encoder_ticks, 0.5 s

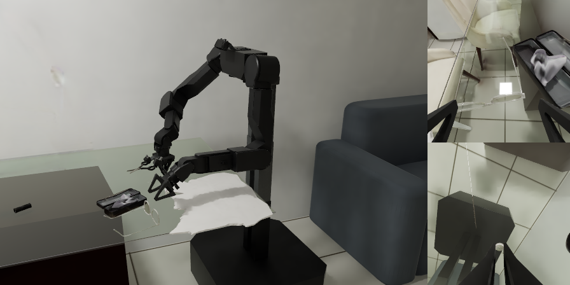R joints -43 21 87 -86 -66 -47 65, 478 -79 13, 0 1 -100, 34 -94 -1, 9. L joints 7 -9 0 85 0 -1 -35, 613 273 90, 83 9 -55, 1 -99 -15, 99. Torso joints 20. Base. Camera 915 1636 805, -35 -87 -34, -93 38 0
1555,2291,3041,1075,1300,1513,2787,9,2126,1951,2050,3017,2049,2042,1645,99,20,0,0,2048

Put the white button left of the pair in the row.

1538,2303,3042,1021,1300,1481,2821,0,2126,1951,2050,3017,2049,2042,1645,99,20,0,0,2048
